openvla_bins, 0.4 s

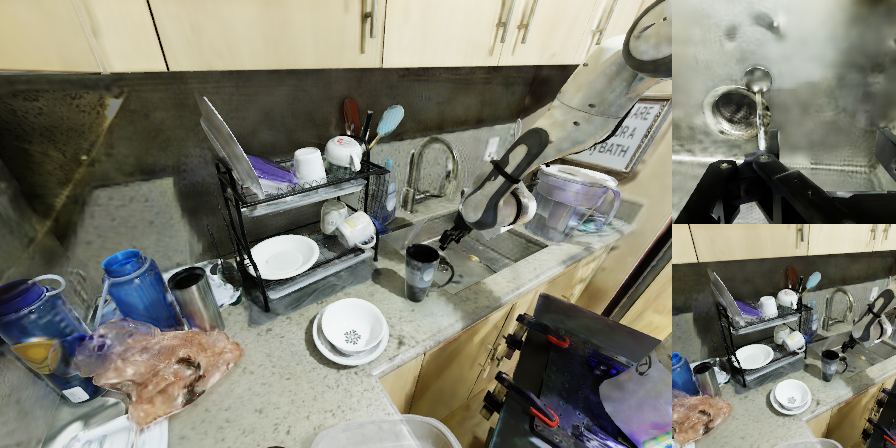R 406 75 922, -10 68 72, -86 31 -41, 68. Camera 725, -1 -86 -51

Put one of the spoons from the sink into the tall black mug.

144 151 165 132 126 132 209
